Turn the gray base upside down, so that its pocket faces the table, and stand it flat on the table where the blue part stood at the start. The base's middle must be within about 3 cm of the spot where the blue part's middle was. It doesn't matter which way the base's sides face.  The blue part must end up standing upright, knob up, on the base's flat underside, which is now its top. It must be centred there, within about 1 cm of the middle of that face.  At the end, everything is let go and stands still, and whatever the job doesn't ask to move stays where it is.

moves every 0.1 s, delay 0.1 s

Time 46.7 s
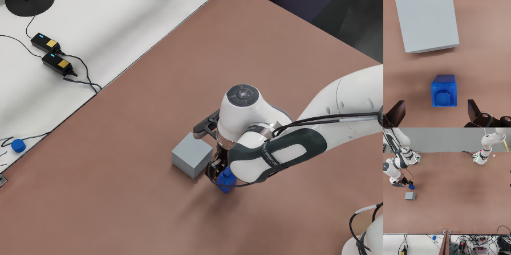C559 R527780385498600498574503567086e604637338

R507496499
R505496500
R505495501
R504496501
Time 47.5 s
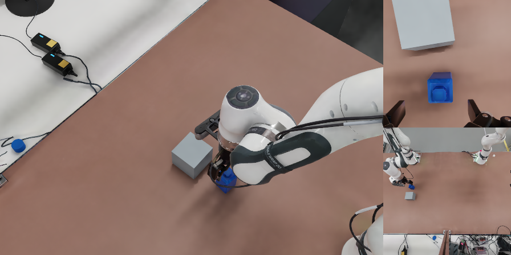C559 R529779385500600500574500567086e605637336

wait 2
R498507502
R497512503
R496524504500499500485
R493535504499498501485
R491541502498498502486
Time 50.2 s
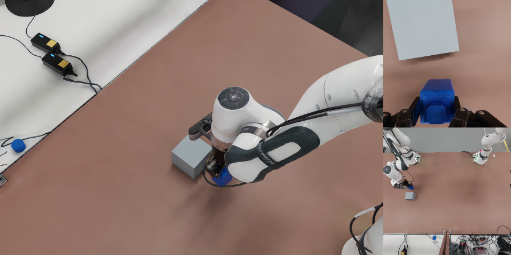C559 R525781388501600499574500567047e601639343

R494451505
R484474510
R474487515497498501490
R476493514497498500490
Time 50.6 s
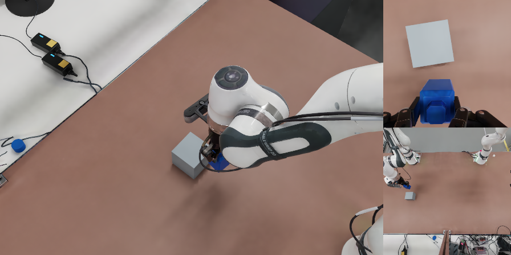C559 R521766392500600503574498567047e606636335

R472498519497498500490
R470500524497498499490
R468500527
R473499523
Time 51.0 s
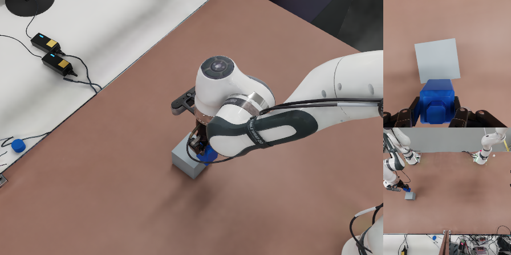C559 R513765397499600502573500568047e601639342

R477504519
R482507513
R485508510
R488506507
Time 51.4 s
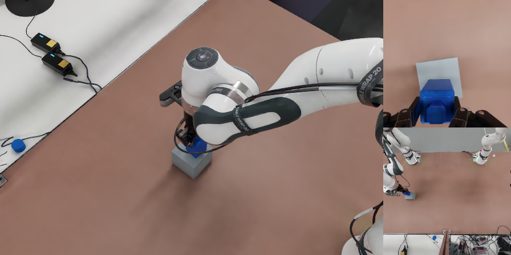C559 R506768404499600500573500568047e596642351

R489504505
R493500502
R496500500
R498500498
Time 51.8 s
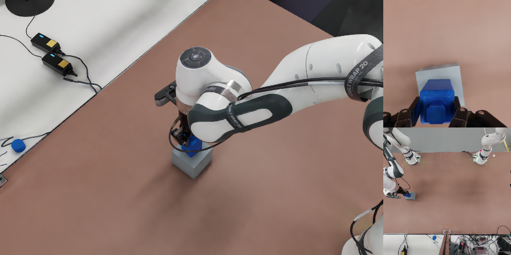C559 R502771406499600500573501568047e593645355

R500502498
R500503498
R500503498
R500503498
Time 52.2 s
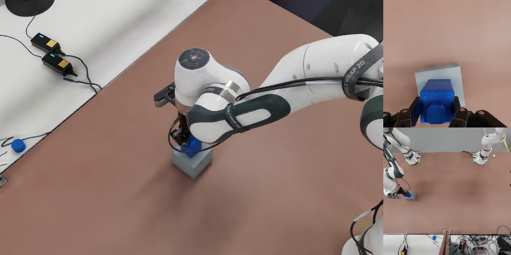C559 R502772406500600500573500568047e593646355

R500503498
R500503498
R500503498
R500503498
R500503498
R500503498
R500503498
R501503498
R503504497
R503503497500500500540
R503503497500500500540
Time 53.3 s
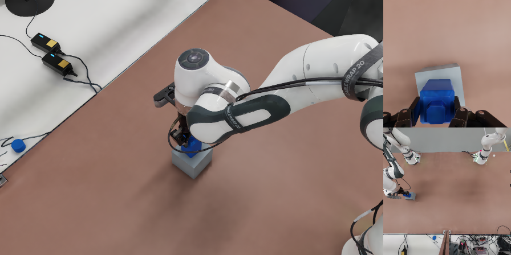C559 R502772406500600500573500568047e592646355

R503503497500500500540
R503502497500500500534
R502491497500500500522
R502479497500500500510
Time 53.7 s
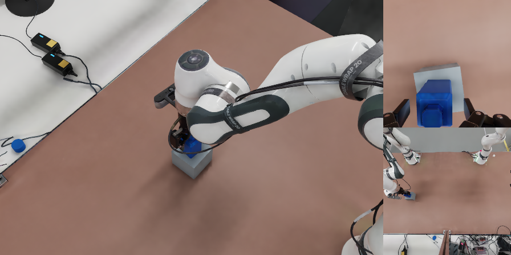C559 R502774406500600499573500568082e592646356

R502458498
R503439497
R504429495
R504427492
